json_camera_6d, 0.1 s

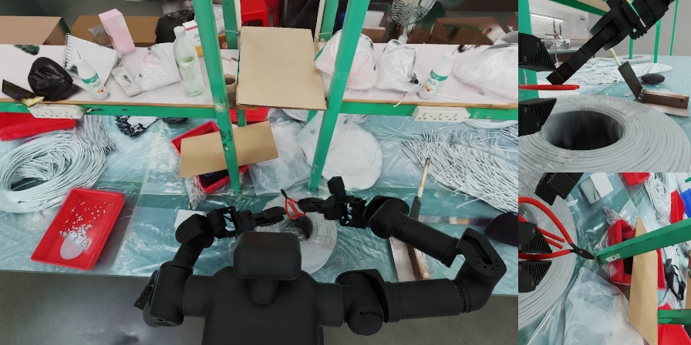R 163 121 1191, -66 -1 75, 67 -46 59, 8. L 83 156 1153, 90 -16 40, -22 63 74, 34. Camera 1257, -1 -55 -83
{"right": {"position": [0.163, 0.121, 1.191], "rotation": [-0.337, -0.888, -0.313, 0.667, -0.460, 0.586], "gripper": 0.008}, "left": {"position": [0.083, 0.156, 1.153], "rotation": [0.371, 0.757, -0.538, -0.216, 0.634, 0.743], "gripper": 0.034}}

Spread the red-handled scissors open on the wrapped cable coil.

{"right": {"position": [0.163, 0.121, 1.191], "rotation": [-0.337, -0.888, -0.313, 0.667, -0.460, 0.586], "gripper": 0.000}, "left": {"position": [0.084, 0.158, 1.155], "rotation": [0.367, 0.759, -0.537, -0.221, 0.632, 0.743], "gripper": 0.034}}
